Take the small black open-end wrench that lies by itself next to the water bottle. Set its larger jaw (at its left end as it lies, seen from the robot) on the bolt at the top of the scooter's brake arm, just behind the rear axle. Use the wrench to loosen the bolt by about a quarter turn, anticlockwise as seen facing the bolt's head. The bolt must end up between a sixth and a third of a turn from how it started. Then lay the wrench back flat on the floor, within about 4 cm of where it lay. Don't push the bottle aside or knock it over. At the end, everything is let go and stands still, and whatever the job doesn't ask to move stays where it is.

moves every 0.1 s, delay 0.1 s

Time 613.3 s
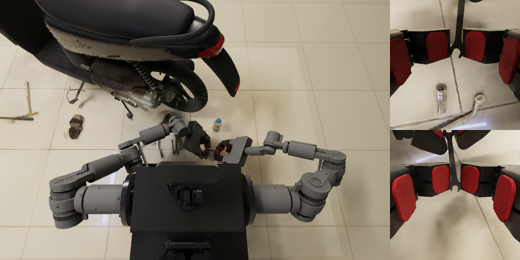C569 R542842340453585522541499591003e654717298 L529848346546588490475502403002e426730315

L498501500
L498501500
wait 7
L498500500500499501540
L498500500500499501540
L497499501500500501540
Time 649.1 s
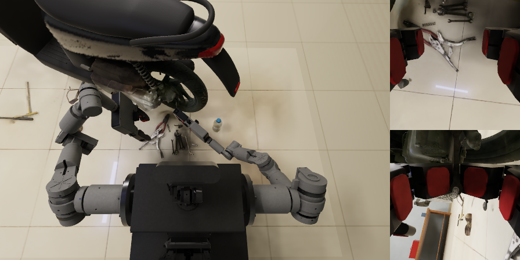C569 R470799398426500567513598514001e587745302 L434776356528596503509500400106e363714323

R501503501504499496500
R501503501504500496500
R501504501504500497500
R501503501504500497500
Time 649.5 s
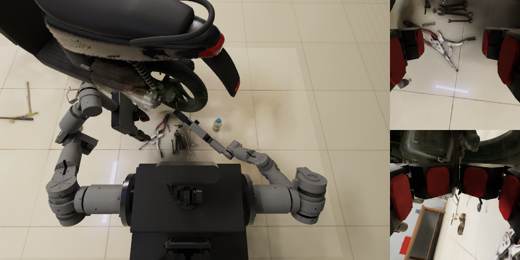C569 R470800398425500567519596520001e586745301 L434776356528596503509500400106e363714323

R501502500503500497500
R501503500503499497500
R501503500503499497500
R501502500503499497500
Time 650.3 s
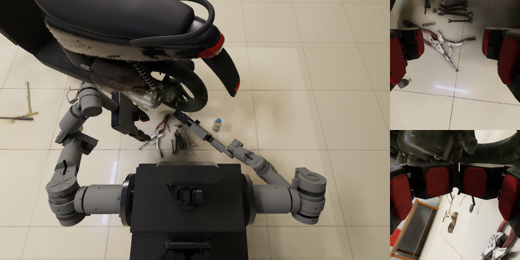C569 R471803398424500565526592530001e582746298 L434776356528596503509500400106e363714323

Re499500499
Re498501496
R500502499
hold
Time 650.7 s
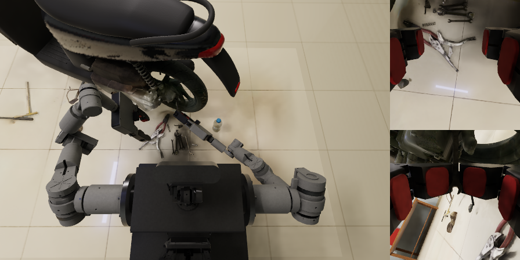C569 R472803398424500565527591531001e581747296 L434776356528596503509500400106e363714323

hold
hold
hold
hold
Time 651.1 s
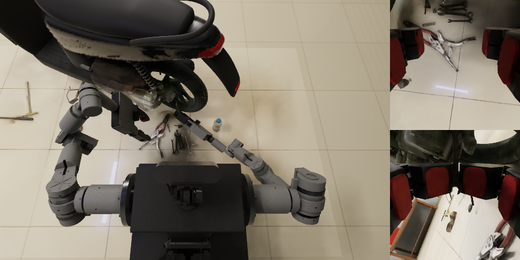C569 R472803398424500565527591531001e581747296 L434776356528596503509500400106e363714323

hold
hold
R499500497e500500500
R499499495499499501500e510498506
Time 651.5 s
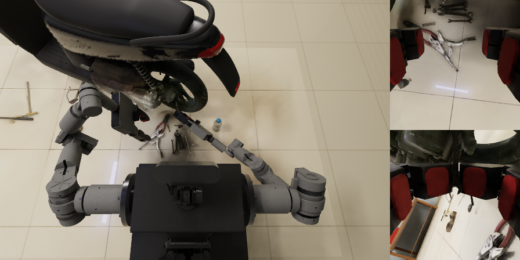C569 R472803398424500565527591531001e581747296 L434776356528596503509500400106e363714323

R499499495498498501500
R499500494498499500500
R498499494498499501499
R499499495
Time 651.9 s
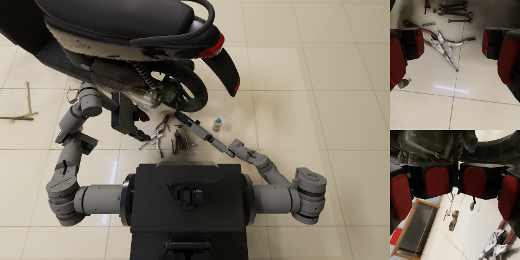C569 R471802397423501564525593528001e587746300 L434776356528596503509500400106e363714323

R500496491495498504499
R500492487492497507499
R502490487492497509499
R503490487492498509499
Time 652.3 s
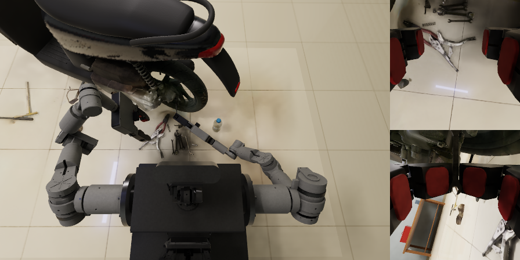C569 R471802391420501561517596521001e591745302 L434776356528596503509500400106e363714323

R501494491496499505499
R500498498
hold
hold
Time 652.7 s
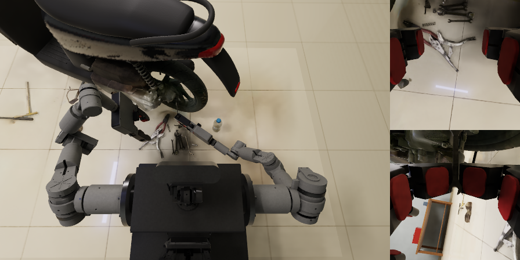C569 R472800389420500560511598516001e595744303 L434776356528596503509500400106e363714323

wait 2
R504502495500498494499
R507504490500496488499
R509503495501496489499
R509504496500496489499
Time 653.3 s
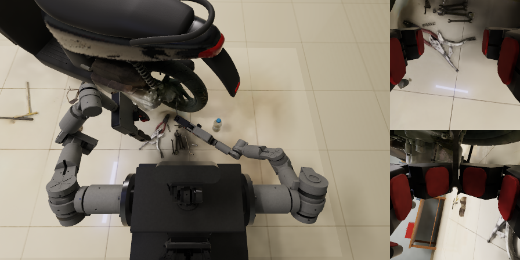C569 R472801386418507557520597516001e604740308 L434776356528596503509500400106e363714323

R509506492500496486499
R508504494501497489499
R509506496500497489499
R509508494500496487499
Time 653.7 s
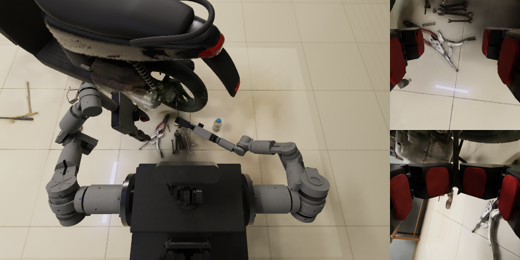C569 R475803383417521552535592518001e615733313 L434776356528596503509500400106e363714323

R508506495500496489499
R508507496500496489499
R509508494501496488499
R509508495500497489499
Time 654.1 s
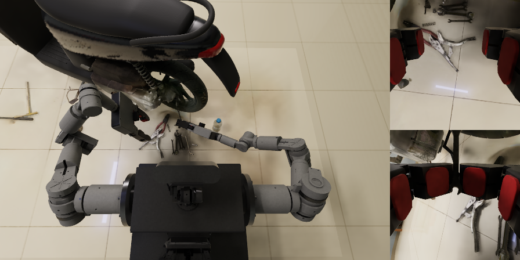C569 R478806380419535547549585521001e622727315 L434776356528596503509500400106e363714323

R508509495499497489499
R508509495500496488499
R508509496500496489499e499479515
R509509498500497490499e493471521
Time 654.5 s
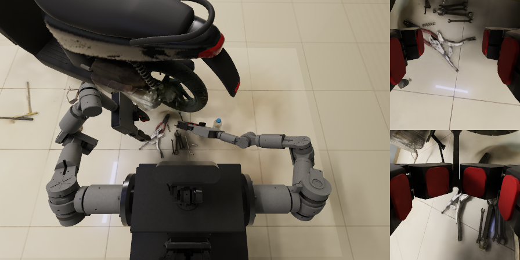C569 R481809378424548543561575525001e625722317 L434776356528596503509500400106e363714323

R509510497500497489499
R510510499500497488499
R506505501500498493499e492483510
R505505500500498494499
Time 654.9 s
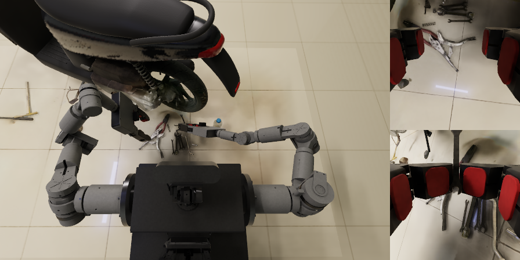C569 R485813377430559540571565528001e620709326 L434776356528596503509500400106e363714323

R508510497500497491499
R509512497500497489499
R505508498499498493499
R506508498499499494499
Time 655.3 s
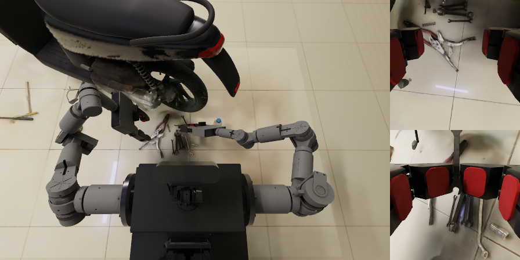C569 R488818376437568537577555531001e618707327 L434776356528596503509500400106e363714323

R507510498500498491499
R509512498499497490499
R506510497499497493499
R506510498499498493499
